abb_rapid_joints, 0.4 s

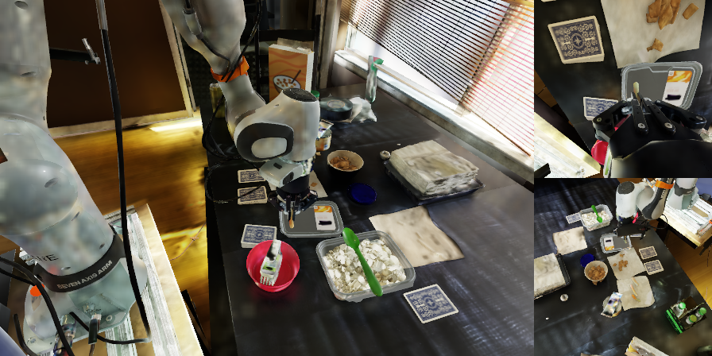R joints 15 22 -16 -145 17 163 106, 445 -37 27, -2 0 -100, 84 -54 -2, 7. Camera 143 -413 572, 40 65 -65, 84 -54 -2
MoveAbsJ [15.0,21.7,-16.4,-144.6,17.3,162.8,106.5], vmax, fine, tool0;
g_MoveTo 7.1;

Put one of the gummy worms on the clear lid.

MoveAbsJ [14.4,23.5,-15.8,-142.7,18.0,163.5,105.7], vmax, fine, tool0;
g_MoveTo 6.9;
